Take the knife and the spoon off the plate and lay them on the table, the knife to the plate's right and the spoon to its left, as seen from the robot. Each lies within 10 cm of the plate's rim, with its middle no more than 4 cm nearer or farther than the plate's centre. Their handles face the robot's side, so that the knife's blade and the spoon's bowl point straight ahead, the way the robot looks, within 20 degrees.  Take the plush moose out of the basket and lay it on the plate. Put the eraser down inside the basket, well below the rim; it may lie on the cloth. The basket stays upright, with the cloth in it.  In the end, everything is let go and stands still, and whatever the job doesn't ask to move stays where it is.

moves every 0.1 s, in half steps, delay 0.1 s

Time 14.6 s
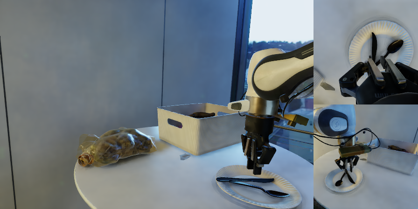C509 R577571388499600499508499400030e627475283

hold
hold
hold
hold
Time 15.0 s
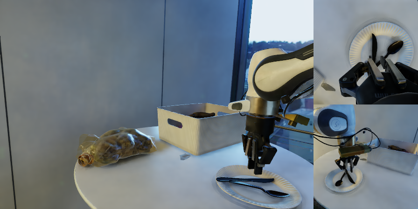C509 R578571388500600499508499400030e627475283

hold
R500516500
R502528499
R502536499
R503534501497498499500
R501532502
R500528504
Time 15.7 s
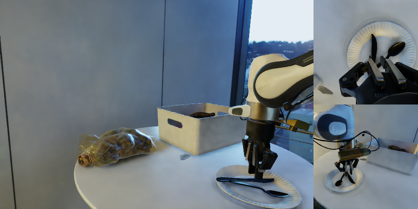C509 R578575387501600499508499400030e626474283

R500526506
R500526506
R502520506
R502518506
